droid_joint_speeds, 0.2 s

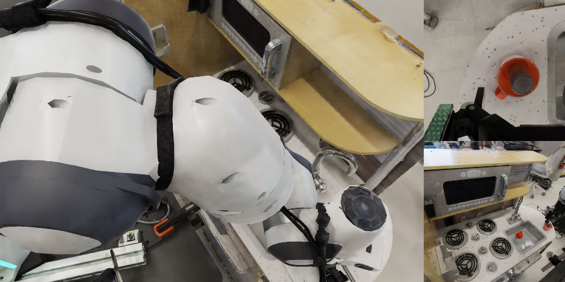R joints -35 56 3 -99 -8 155 -21, 547 -327 76, 0 0 -100, 7 100 0, 87. Camera 266 -373 883, 26 46 -85, 87 -50 0

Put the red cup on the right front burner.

[0.00, 0.15, -0.01, 0.09, -0.01, 0.05, 0.00, 0.00]
